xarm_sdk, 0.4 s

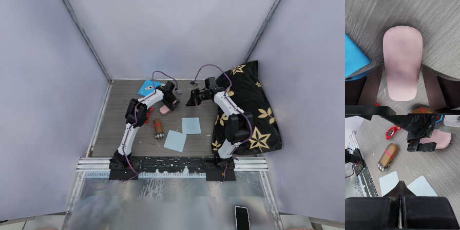R 348 -108 189, 18 84 -51, 70 -47 -53, 0. L 445 20 21, 26 -30 -92, -77 -64 -1, 81. Camera -179 -15 954, 50 1 -87, 0 -100 -1
right.set_servo_cartesian([347.8, -107.6, 188.6, -133.5, -42.6, 21.0])
right.set_gripper_position(0)
left.set_servo_cartesian([445.1, 20.0, 21.3, -179.1, -23.6, -50.7])
left.set_gripper_position(768)

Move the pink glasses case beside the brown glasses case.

right.set_servo_cartesian([347.9, -107.5, 188.4, -133.4, -42.6, 20.9])
left.set_servo_cartesian([444.7, 20.2, 22.1, -179.3, -23.6, -50.6])
left.set_gripper_position(778)
